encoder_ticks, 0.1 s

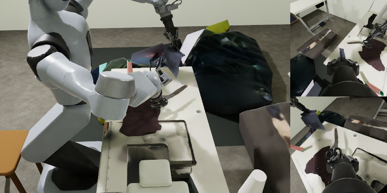R joints -138 -44 83 117 122 -20 18, 430 -27 59, 29 47 -83, 59 -78 -23, 14. L joints 117 20 -79 -93 -61 38 44, 530 301 182, 30 -41 -86, -81 -59 0, 9. Camera 305 -954 894, 3 77 -64, 100 -4 0
476,1544,2991,3379,3433,1823,2253,14,3378,2273,1148,985,1351,2479,2551,9

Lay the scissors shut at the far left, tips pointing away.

419,1414,3060,3384,3580,1970,2430,0,3314,2326,1197,1069,1423,2393,2714,0
